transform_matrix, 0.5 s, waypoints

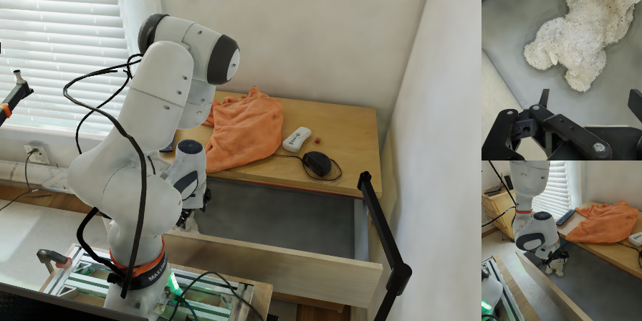R 342 17 -131, 8 9 -99, 90 -42 4, 88. Camera -489 -365 905, 73 19 -65, 26 -97 0
matrix: 0.418 0.905 0.079 0.342 0.902 -0.424 0.085 0.017 0.111 0.035 -0.993 -0.131; gripper: 0.088

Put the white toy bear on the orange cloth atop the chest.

matrix: 0.396 0.915 0.076 0.348 0.912 -0.402 0.079 0.017 0.103 0.039 -0.994 -0.205
